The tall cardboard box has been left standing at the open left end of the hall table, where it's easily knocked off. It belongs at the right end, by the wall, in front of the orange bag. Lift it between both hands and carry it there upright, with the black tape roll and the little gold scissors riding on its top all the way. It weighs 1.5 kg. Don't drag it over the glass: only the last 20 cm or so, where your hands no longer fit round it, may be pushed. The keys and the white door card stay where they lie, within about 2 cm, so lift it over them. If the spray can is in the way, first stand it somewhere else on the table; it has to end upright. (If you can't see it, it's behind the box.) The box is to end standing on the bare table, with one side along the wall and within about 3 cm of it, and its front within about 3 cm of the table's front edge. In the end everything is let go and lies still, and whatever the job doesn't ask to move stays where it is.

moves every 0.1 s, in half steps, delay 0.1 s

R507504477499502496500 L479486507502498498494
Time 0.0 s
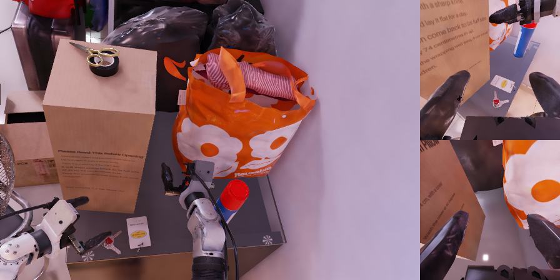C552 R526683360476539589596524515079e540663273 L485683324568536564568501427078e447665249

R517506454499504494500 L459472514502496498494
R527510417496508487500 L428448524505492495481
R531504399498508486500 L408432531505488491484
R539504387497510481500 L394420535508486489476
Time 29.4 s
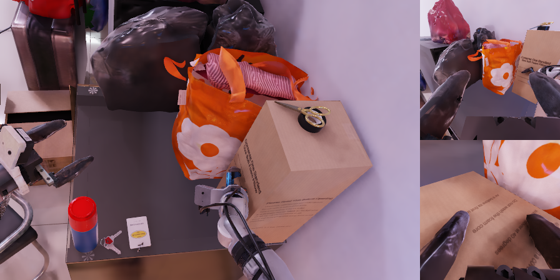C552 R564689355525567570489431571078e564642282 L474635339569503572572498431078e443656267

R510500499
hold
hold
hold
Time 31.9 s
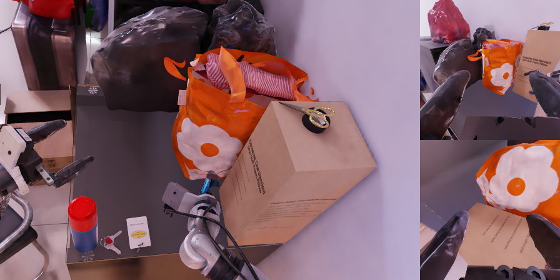C552 R543681346517563576521423560078e560650280 L474635339569503572572498431078e443656267

R490496502
R494498501
hold
hold
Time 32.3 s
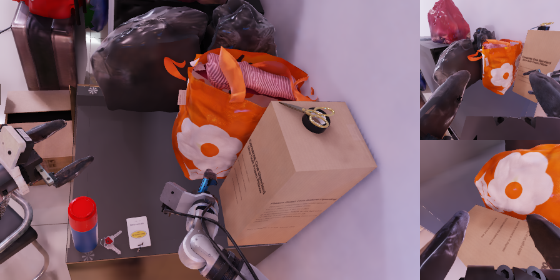C552 R541681347515562577520422559078e560650280 L474635339569503572572498431078e443656267

hold
hold
hold
hold
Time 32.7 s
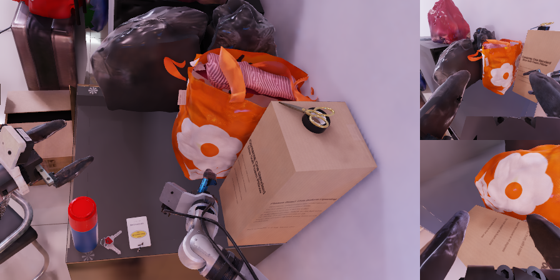C552 R541681347515562577519422559078e560650280 L474635339569503572572498431078e443656267

hold
hold
hold
hold
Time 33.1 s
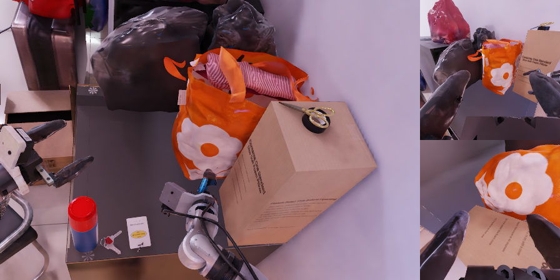C552 R541681347515562577519422559078e560650280 L474635339569503572572498431078e443656267

hold
hold
hold
hold
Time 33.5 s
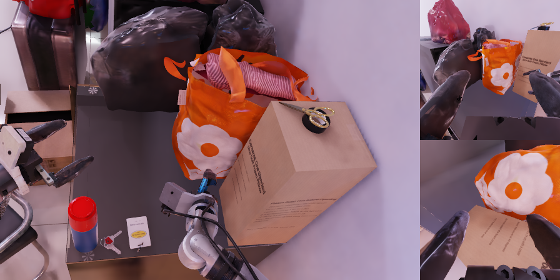C552 R541681347515562577519422559078e560650280 L474635339569503572572498431078e443656267

done
